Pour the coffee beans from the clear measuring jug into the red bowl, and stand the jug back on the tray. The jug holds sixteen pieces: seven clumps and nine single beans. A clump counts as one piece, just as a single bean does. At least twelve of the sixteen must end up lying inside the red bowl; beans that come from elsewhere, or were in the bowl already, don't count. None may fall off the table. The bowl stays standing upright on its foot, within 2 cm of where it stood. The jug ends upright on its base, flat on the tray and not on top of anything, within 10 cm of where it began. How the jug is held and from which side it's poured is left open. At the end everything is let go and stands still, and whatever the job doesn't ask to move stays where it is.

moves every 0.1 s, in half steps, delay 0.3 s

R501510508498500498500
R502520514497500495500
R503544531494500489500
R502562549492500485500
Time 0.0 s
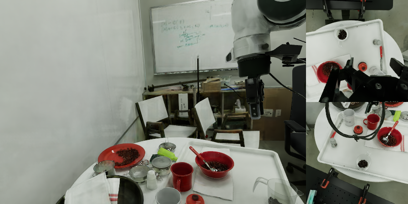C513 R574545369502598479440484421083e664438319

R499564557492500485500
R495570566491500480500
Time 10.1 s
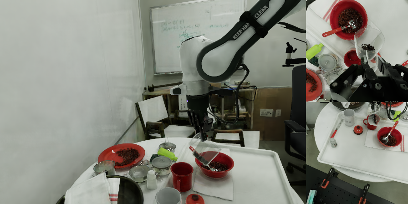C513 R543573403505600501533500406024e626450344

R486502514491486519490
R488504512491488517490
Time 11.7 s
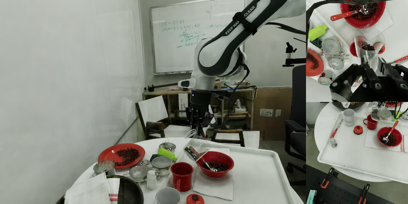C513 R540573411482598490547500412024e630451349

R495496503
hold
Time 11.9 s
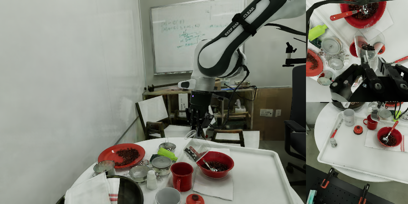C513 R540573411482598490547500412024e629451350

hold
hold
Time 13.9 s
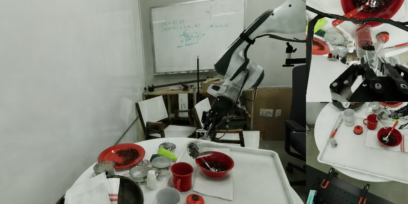C513 R553579423437571467547500412024e641456366

R521512507486498524490
R521512509486500524490
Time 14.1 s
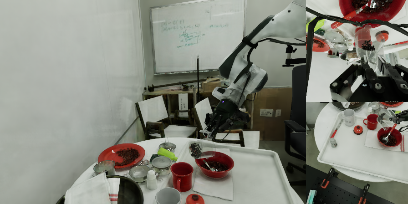C513 R555580424432564464547500412024e643458369

R521512507486500522490
R515512505489500516490
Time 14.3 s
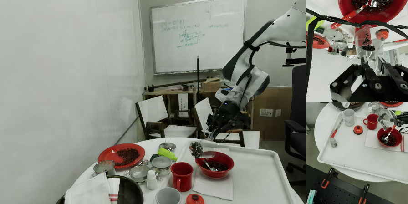C513 R557581424428559462547501412024e645460372

R514512502490498515490
R512510502490498513490
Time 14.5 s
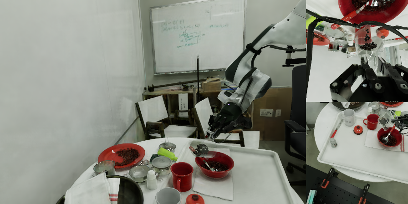C513 R559581425425553461547501412024e647462375

R512508500490498513490
R514510500490498513490
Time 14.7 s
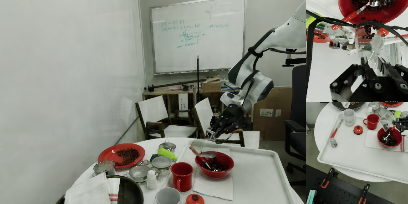C513 R560582426422548460546501411024e648464377

R514512500490498513490
R511510498492498509490
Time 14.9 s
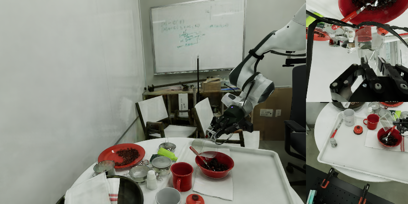C513 R561582427420544459547501412024e649466379

R507510497493498505490
R503508494
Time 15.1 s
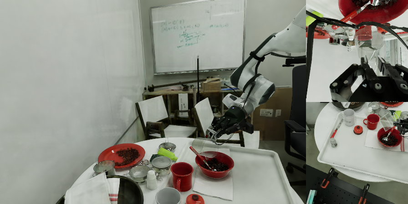C513 R562582427419541458547501412024e651468381

R499506492
R500504490
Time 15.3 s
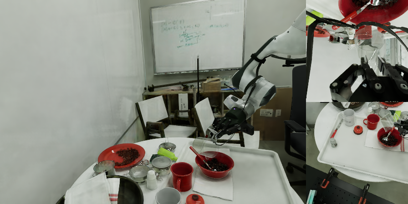C513 R563583428418538457547501412024e651469382

R502506490
R504506490
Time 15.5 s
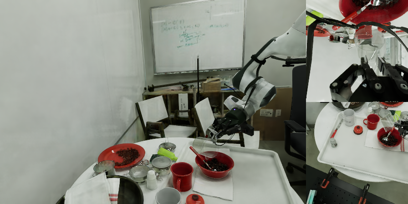C513 R563583428418537457547501412024e652470383

R505506493
R505506493
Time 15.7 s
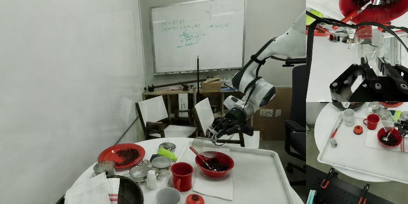C513 R562583428417536457547501412024e652470383

R505504495
R505502497
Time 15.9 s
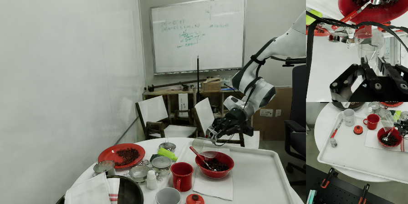C513 R562583428418536456547501412024e652470383

R505502497
R505502497
